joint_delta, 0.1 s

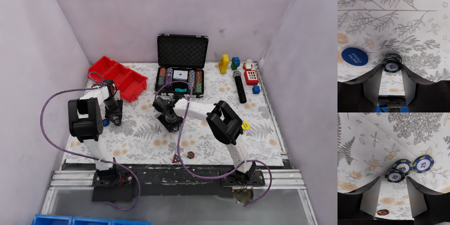R joints 53 124 92 -49 8 12, 268 10 18, 22 4 -97, 63 -77 11, 49. L joints 5 108 71 -49 0 0, 314 332 29, 7 1 -100, 8 -100 0, 38. Camera -184 24 935, 51 2 -86, 0 -100 -2

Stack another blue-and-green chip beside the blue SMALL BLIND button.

R500496493512502506501 L500500499500500500489
